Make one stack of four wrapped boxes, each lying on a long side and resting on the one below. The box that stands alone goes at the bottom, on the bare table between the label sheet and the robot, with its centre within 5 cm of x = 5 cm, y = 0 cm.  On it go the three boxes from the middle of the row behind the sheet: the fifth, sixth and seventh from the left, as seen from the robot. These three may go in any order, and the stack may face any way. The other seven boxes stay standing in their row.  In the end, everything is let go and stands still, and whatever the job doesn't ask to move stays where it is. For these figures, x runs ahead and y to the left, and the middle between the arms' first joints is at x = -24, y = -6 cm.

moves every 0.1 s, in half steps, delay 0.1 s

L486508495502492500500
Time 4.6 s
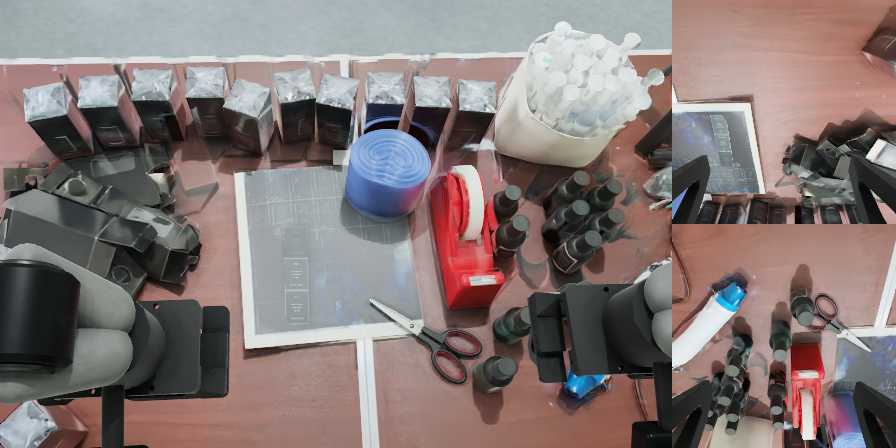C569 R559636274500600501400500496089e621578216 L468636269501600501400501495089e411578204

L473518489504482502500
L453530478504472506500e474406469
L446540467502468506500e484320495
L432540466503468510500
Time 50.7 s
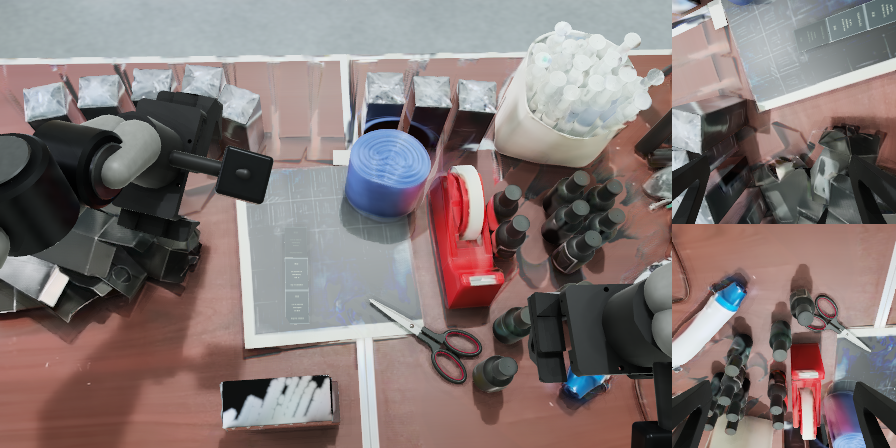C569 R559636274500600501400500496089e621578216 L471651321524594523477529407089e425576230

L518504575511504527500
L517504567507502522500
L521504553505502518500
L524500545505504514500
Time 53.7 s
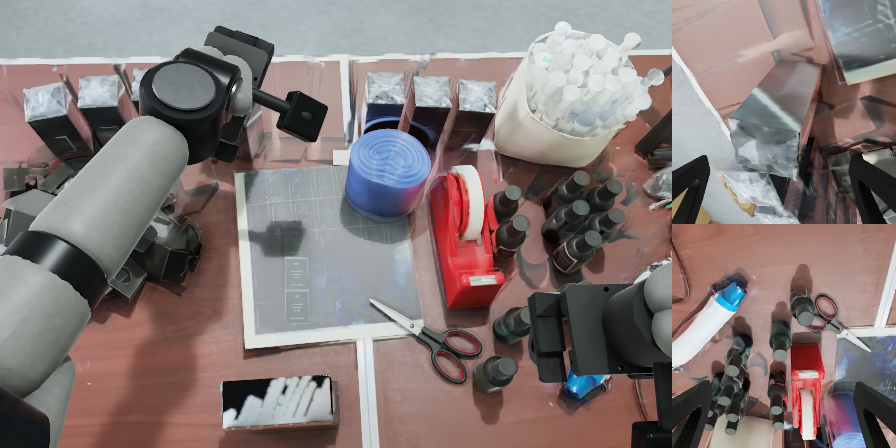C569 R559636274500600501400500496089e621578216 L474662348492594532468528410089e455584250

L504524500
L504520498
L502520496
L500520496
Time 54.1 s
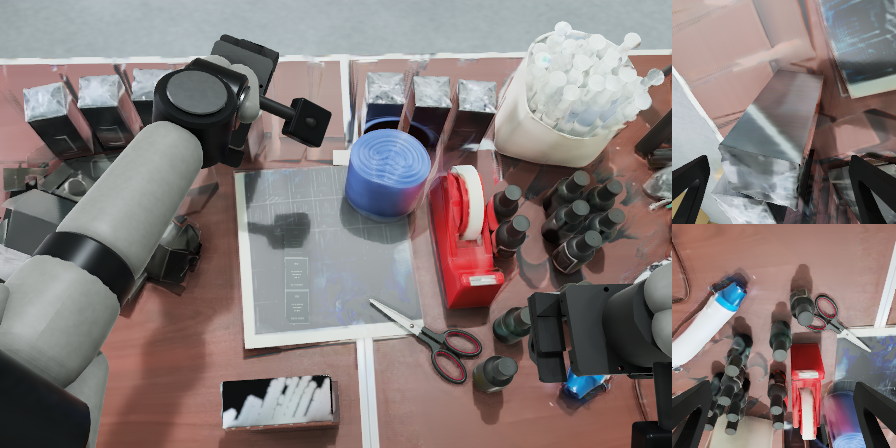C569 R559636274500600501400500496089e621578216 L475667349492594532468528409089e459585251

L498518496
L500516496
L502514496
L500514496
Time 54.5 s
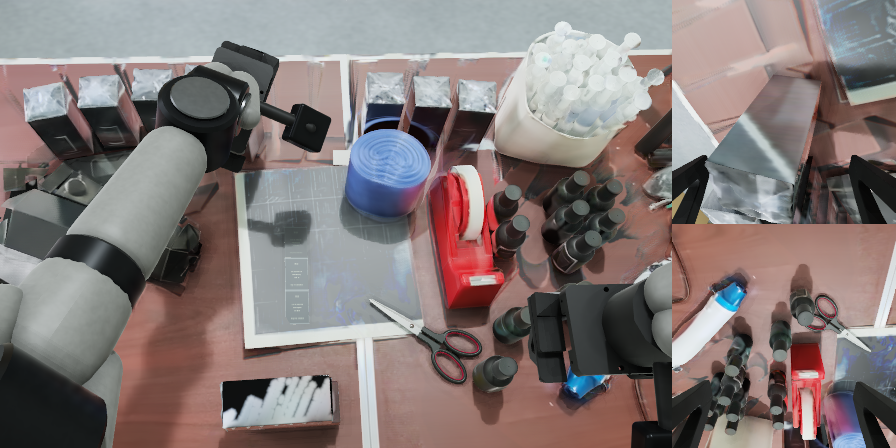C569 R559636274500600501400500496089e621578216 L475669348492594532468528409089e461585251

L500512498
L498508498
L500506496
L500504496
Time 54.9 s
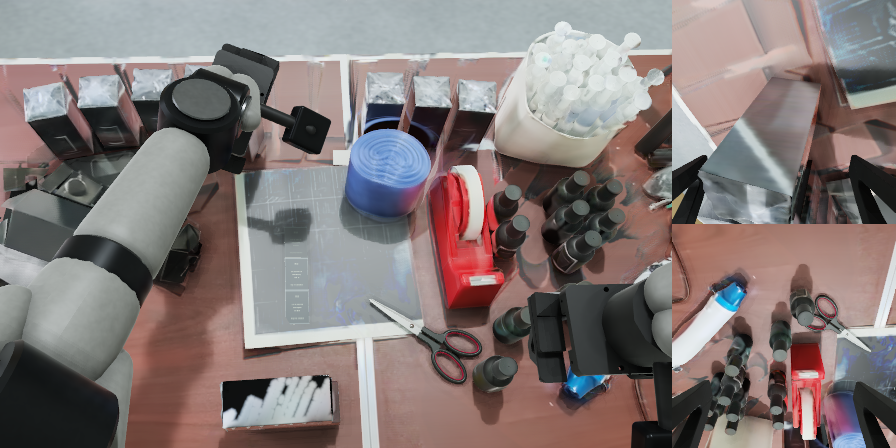C569 R559636274500600501400500496089e621578216 L475671349492594532469528409089e463586252

L500504496
L496506496
L496504496
hold
L496502498
L496502498
hold
L496502494500498500460
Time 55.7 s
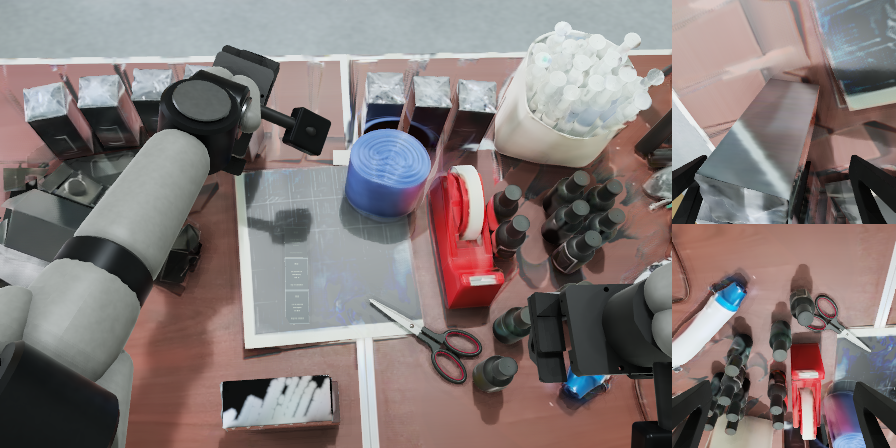C569 R559636274500600501400500496089e621578216 L475671348492595531469528409089e462586252

L497500490500498500460
L487498483500500500460
L475498479500498502460
L471496480500498504460
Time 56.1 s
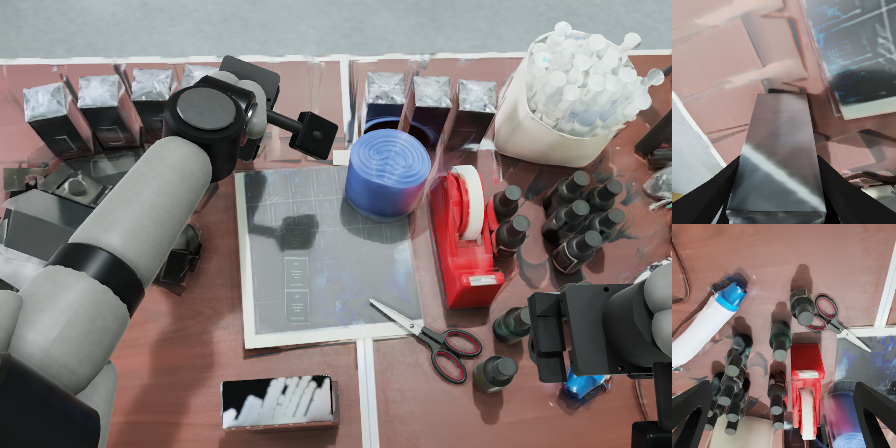C569 R559636274500600501400500496089e621578216 L477671346494594532469529409043e459587250

L477490485500498502460
L483482487498498502460
L485476489
L485460487
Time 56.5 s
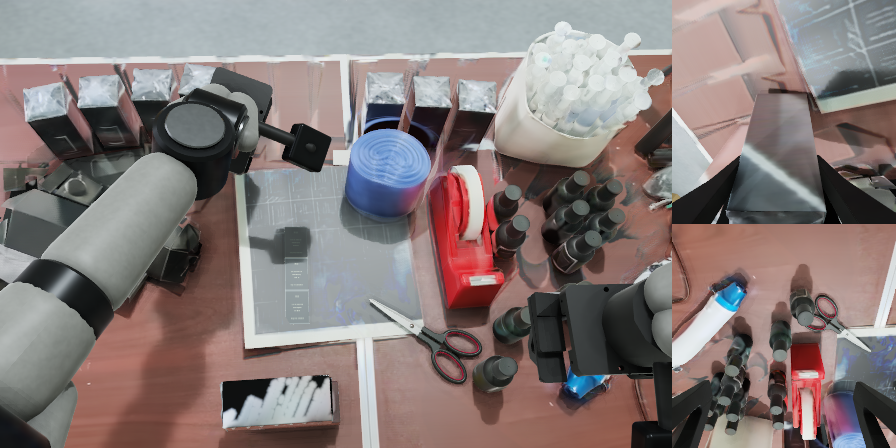C569 R559636274500600501400500496089e621578216 L475670342493595531469527409043e453587247

L483444485
L480458493
L478480503
L486494503
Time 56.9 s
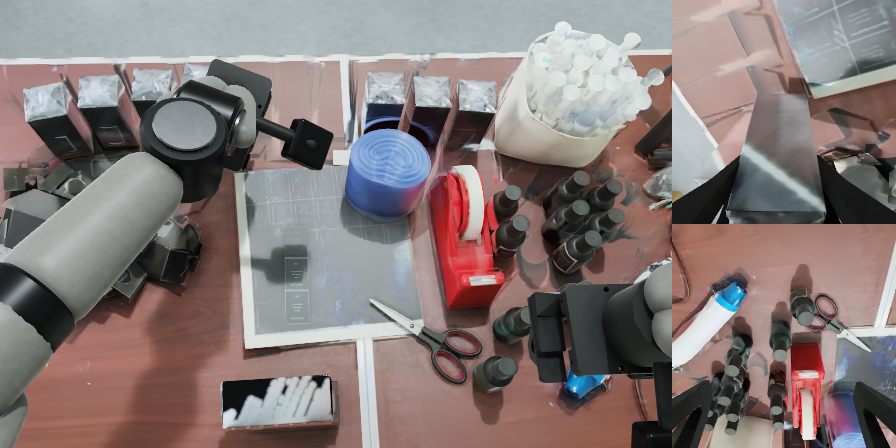C569 R559636274500600501400500496089e621578216 L476663340494595531468528409043e447585245

L488498499
L488498499
L486498499
L490498501
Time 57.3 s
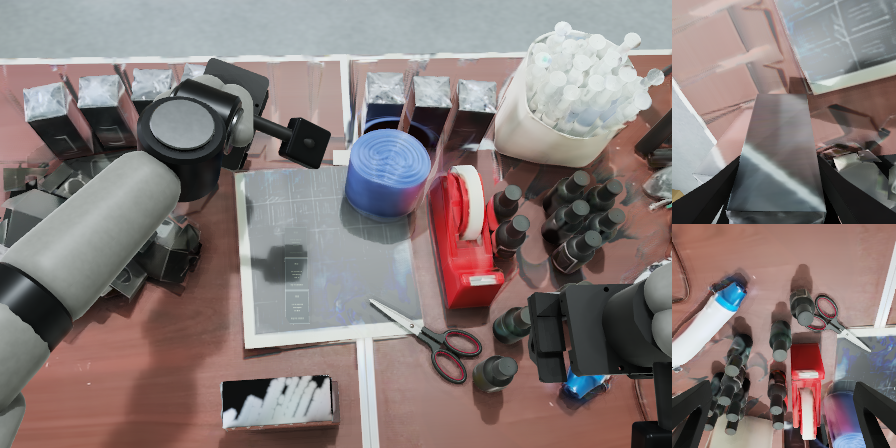C569 R559636274500600501400500496089e621578216 L475662340493595531469528409043e446584245

L496498502
L500496502
L502496502
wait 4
L495492480500500498490
L490484457498500494490
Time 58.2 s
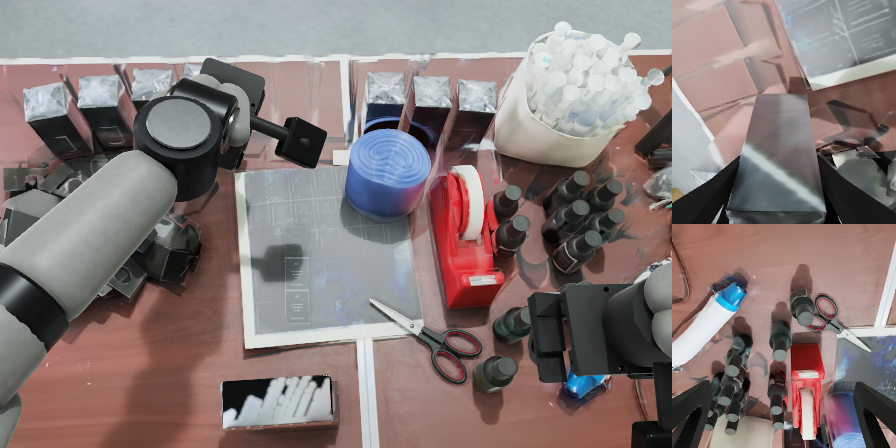C569 R559636274500600501400500496089e621578216 L474662339493595531469527409043e445584244

L491478439495500482490
L492478429490496469490
L490488453493496480490
L492490462495498478490
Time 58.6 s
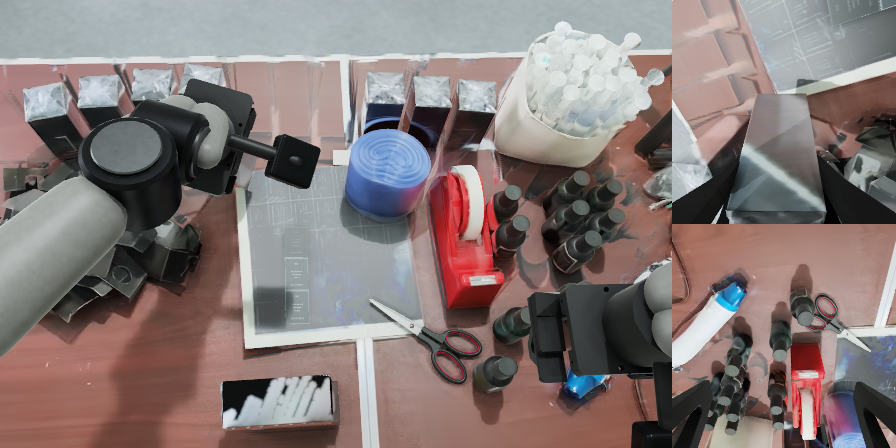C569 R559636274500600501400500496089e621578216 L475657328506596526473527408043e434581237

L508478454494498468490
L507472442492498462490
L503476440492496464490
L505474442492496464490
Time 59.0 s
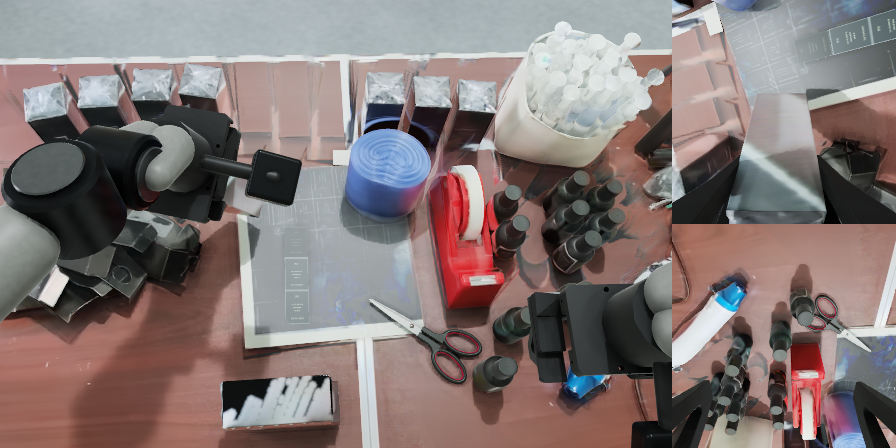C569 R559636274500600501400500496089e621578216 L476653318526594521481526405043e426579229

L507476440490498463490
L507476440490498463490
L505474442492498462490e467492450
L507474440492496462490e471492450
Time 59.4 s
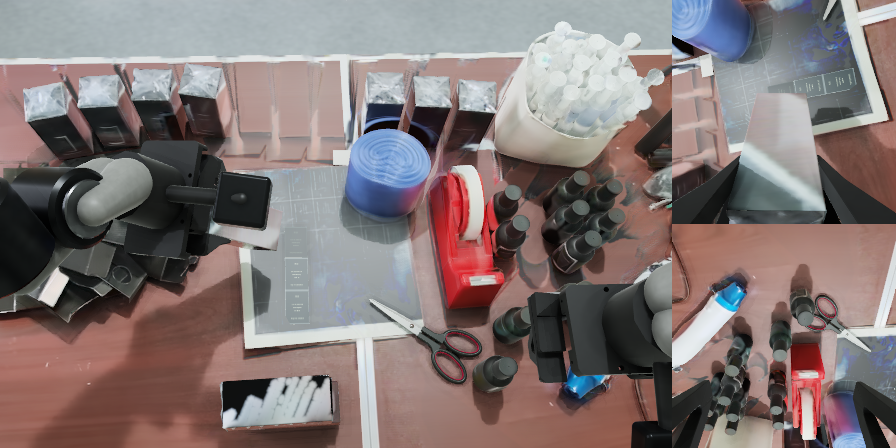C569 R559636274500600501400500496089e621578216 L478648307547587515488523404043e419576222

L507478438490496463490
L509478436490498463490
L507472442492498462490
L507472442490496461490
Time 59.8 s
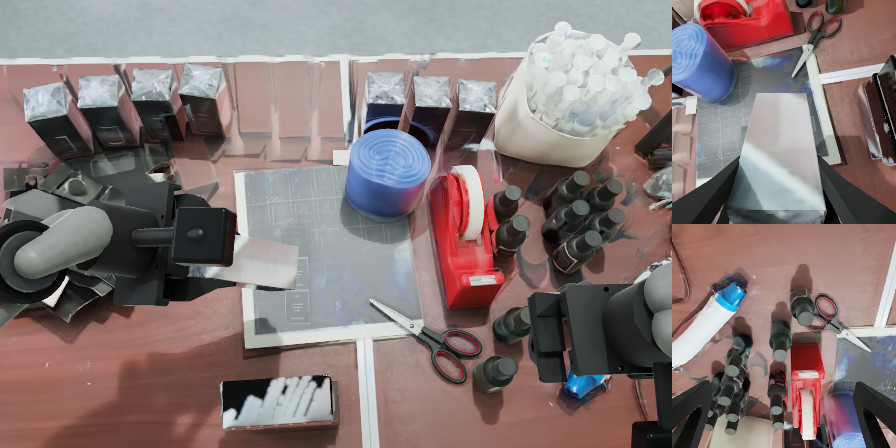C569 R559636274500600501400500496089e621578216 L481643295569572510495518402043e414574213

L507472442490496463490
L509472440490496463490
L511472439490496461490
L513484435490496461490
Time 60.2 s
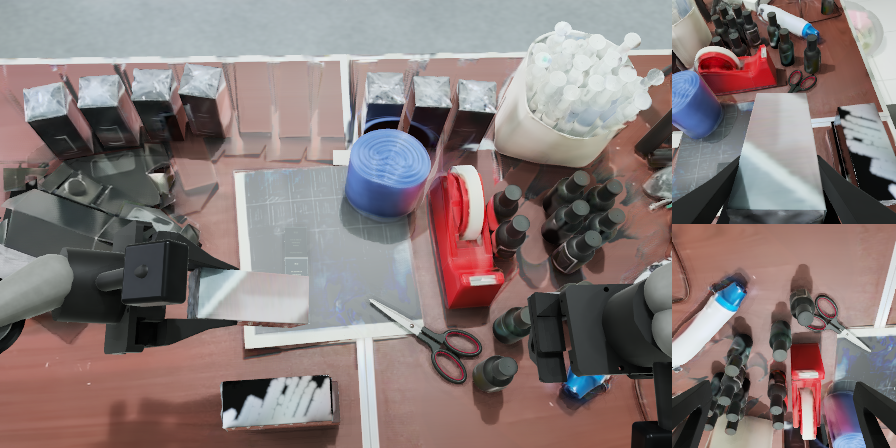C569 R559636274500600501400500496089e621578216 L483636283587549507501512401043e411570206

L514494433488498461490
L515518437490498467490
L513536447491498474490
L510542456491498480490
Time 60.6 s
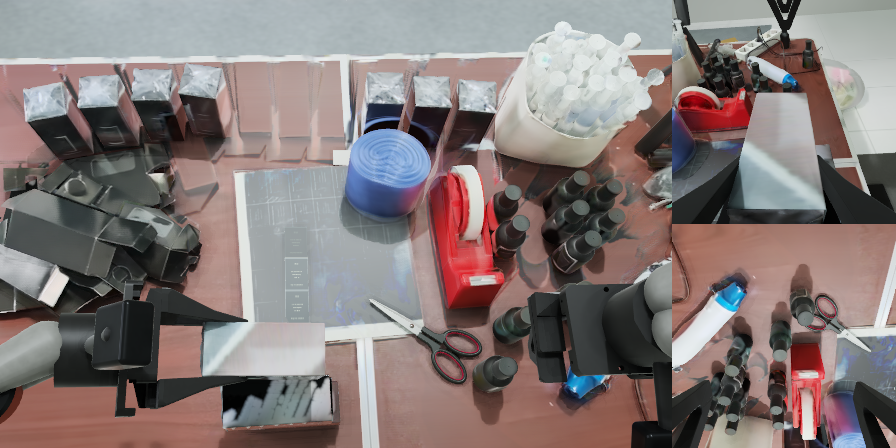C569 R559636274500600501400500496089e621578216 L486635271596528505504505400043e411571202

L516534471495498484490
L519526483499500488490
L517522491500500492490
L515520491500500494490
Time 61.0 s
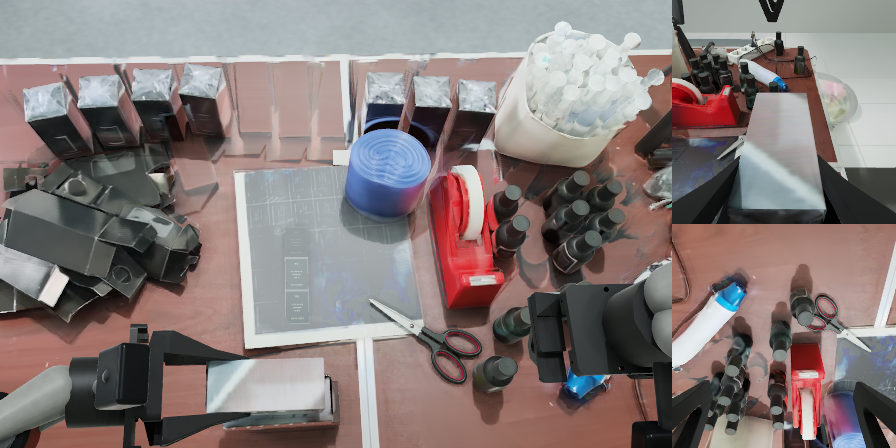C569 R559636274500600501400500496089e621578216 L487643265598521506506500400043e411577201

L513516491500500494490
L512510495502500494490
L512508495502500494490
L512508495
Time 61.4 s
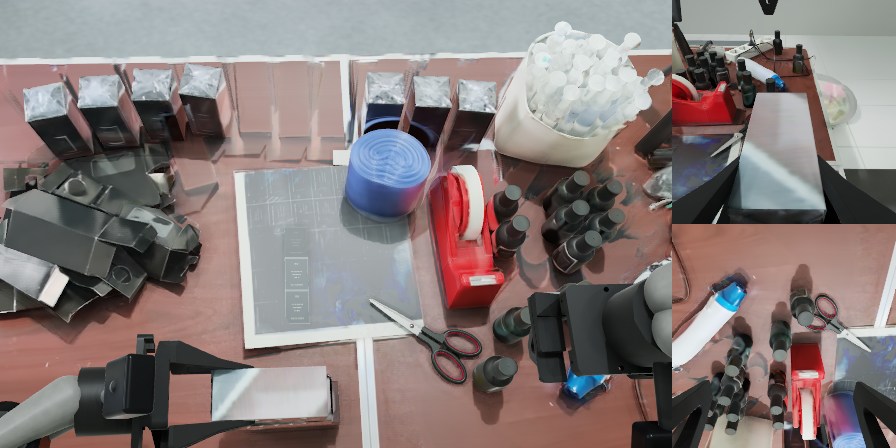C569 R559636274500600501400500496089e621578216 L487646264598519506506500400043e412581200

L510508497
L510506497
L508508496500502496490
L508508496
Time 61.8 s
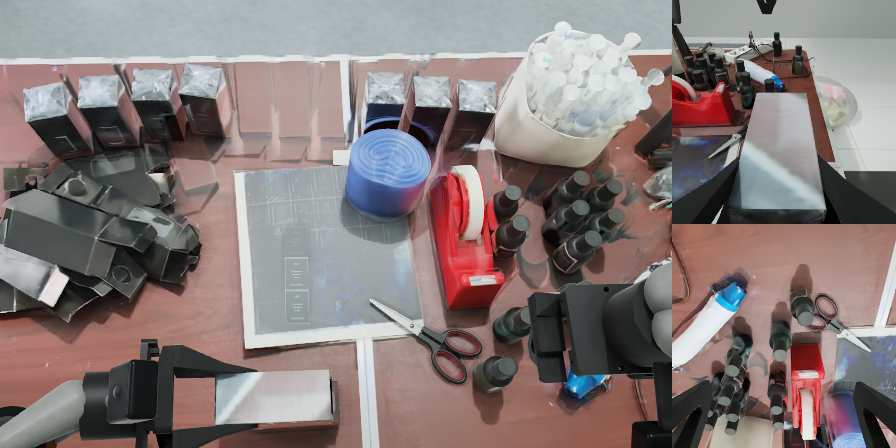C569 R559636274500600501400500496089e621578216 L488647263598518506506500400043e413582200

L508506498
L506504496
L506504496
L506504496
L506504496
L504504498
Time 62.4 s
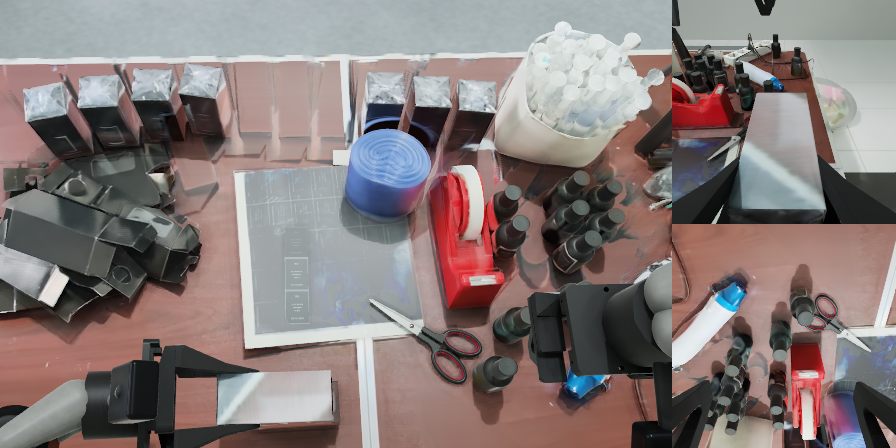C569 R559636274500600501400500496089e621578216 L488647263598517505505500400043e413583200

L504504498
L504504498
L502504498
L502504498
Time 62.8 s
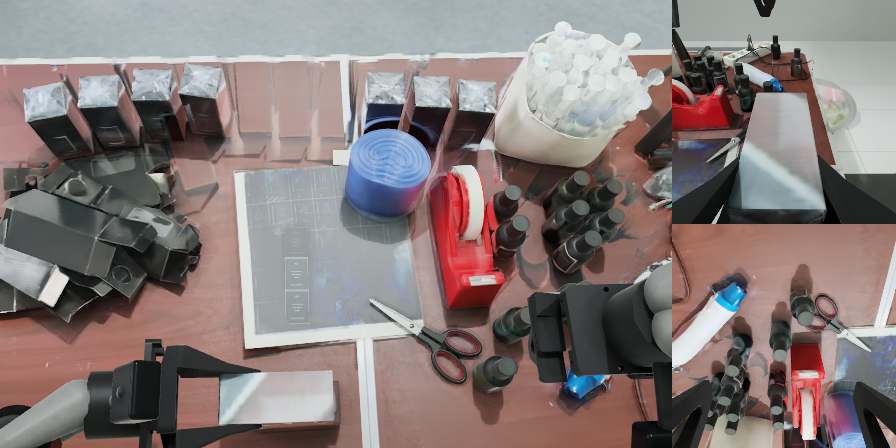C569 R559636274500600501400500496089e621578216 L489647263598517505505500400043e413583200

L502504498
L484488497500500500540
L466472496500500500540
L444448495500500500540
L432430496500500502524
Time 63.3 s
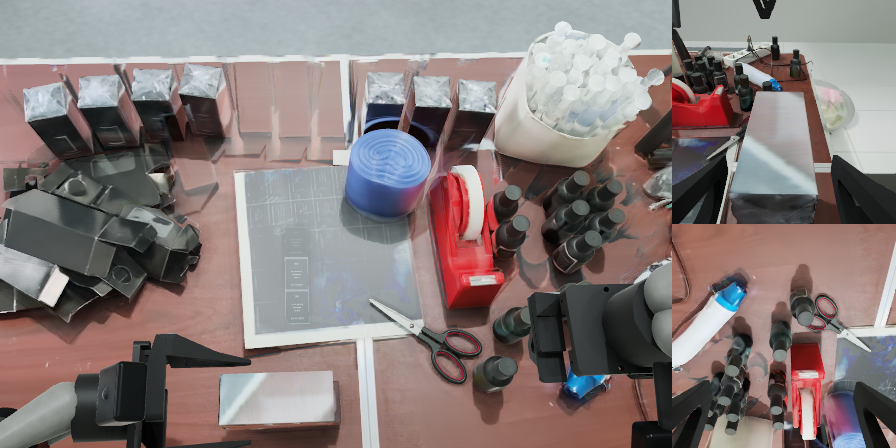C569 R559636274500600501400500496089e621578216 L485645262599516505505499400074e412580200

L440408499502500502508
L450400497
L472434497
L486474499
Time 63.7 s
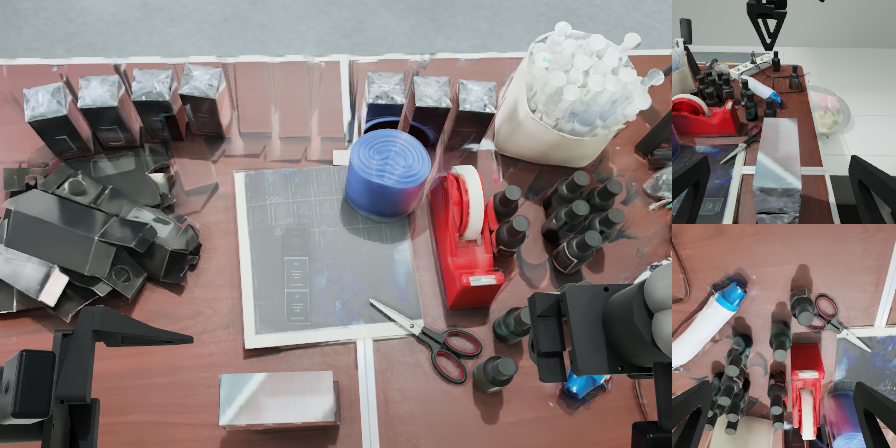C569 R559636274500600501400500496089e621578216 L475629262599516505505500400089e409564199

L498496498
hold
L500496498
L498496500
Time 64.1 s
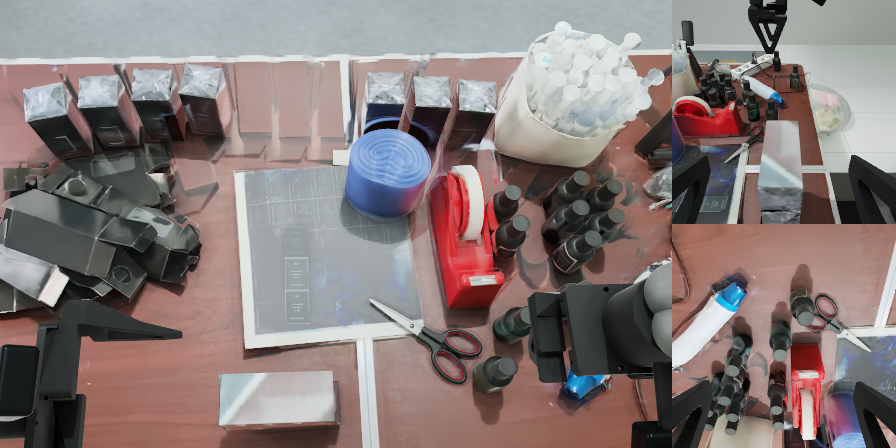C569 R559636274500600501400500496089e621578216 L474627262598517505505500400089e409561199

L498496502
L498498500
hold
hold
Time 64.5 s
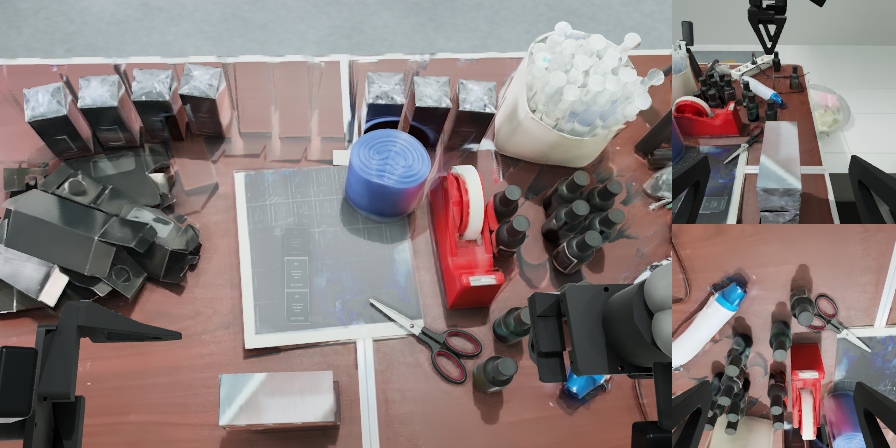C569 R559636274500600501400500496089e621578216 L474627262598517505505500400089e409561199

hold
hold
hold
hold
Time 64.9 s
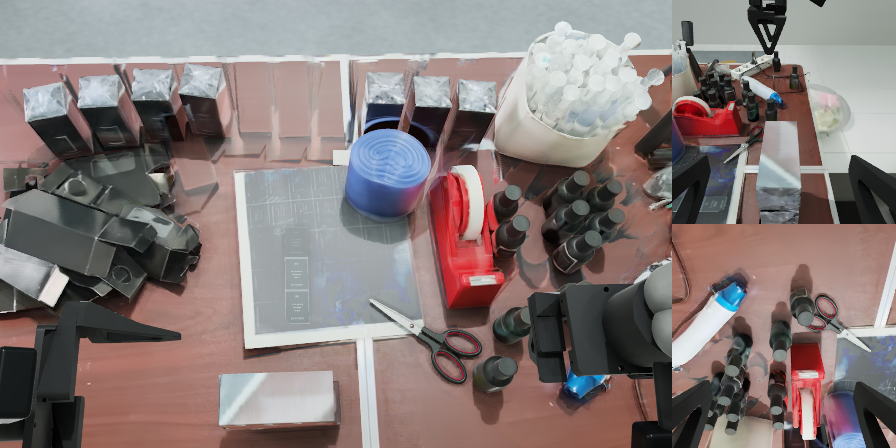C569 R559636274500600501400500496089e621578216 L474627262598517505505500400089e409561199

hold
hold
hold
hold
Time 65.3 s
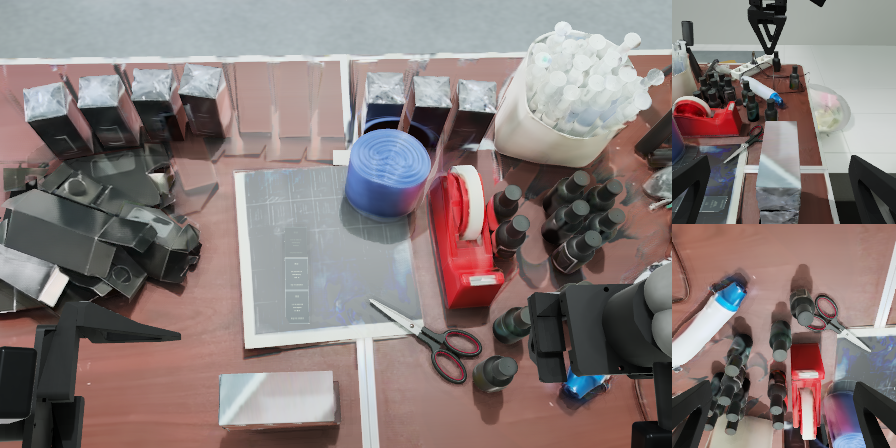C569 R559636274500600501400500496089e621578216 L474627262598517505505500400089e409561199

hold
hold
hold
hold
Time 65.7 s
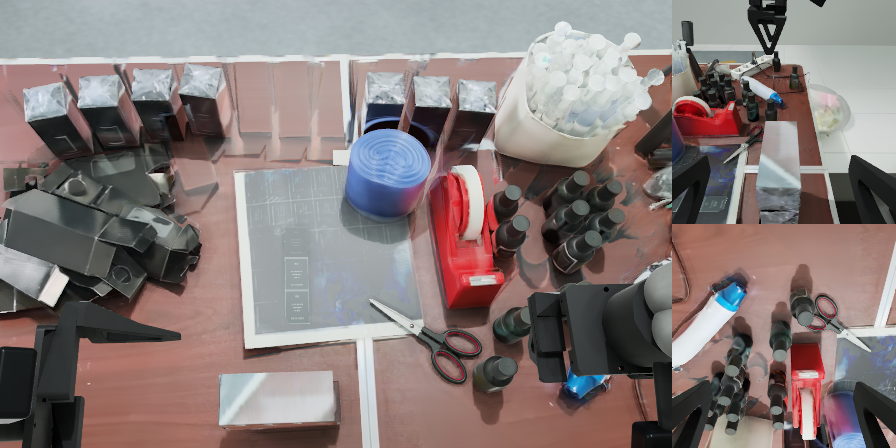C569 R559636274500600501400500496089e621578216 L474627262598517505505500400089e409561199

done
